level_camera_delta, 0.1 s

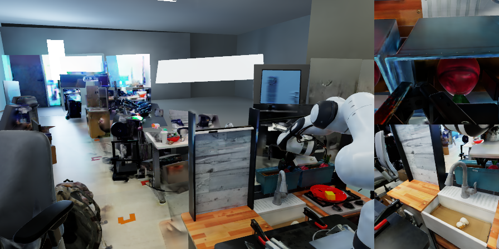R 596 603 1314, -11 93 34, -95 0 -30, 65. Camera 747, 0 23 97, 100 0 0

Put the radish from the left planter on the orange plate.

R500500500
